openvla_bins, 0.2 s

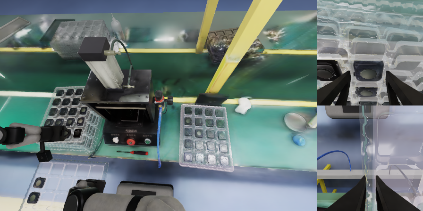R -240 339 519, 6 44 90, -100 -3 8, 12. L -459 135 612, 4 19 98, -100 6 3, 47. Camera 671, -5 -43 -90

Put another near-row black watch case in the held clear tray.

128 128 128 128 128 128 0 128 129 132 128 128 128 133
